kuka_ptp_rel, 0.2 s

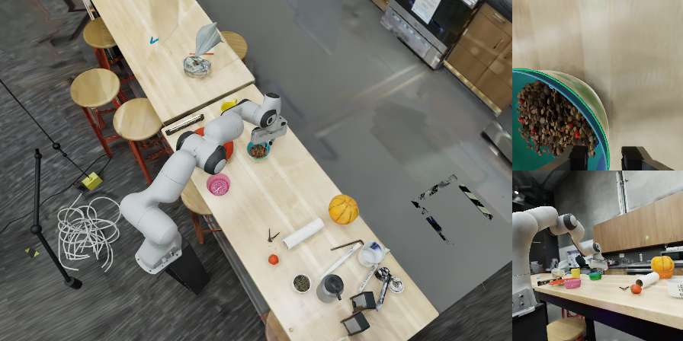R joints 2 61 -3 -63 -9 104 -23, 696 -39 53, -33 -20 -92, 91 -34 -25, 24. Camera -101 -624 1684, 35 29 -89, 64 -77 0

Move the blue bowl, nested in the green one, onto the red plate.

PTP_REL {A1 -0.20, A2 0.09, A3 0.31, A4 0.22, A5 -0.24, A6 -0.08, A7 0.04}
GRIP(0.0)
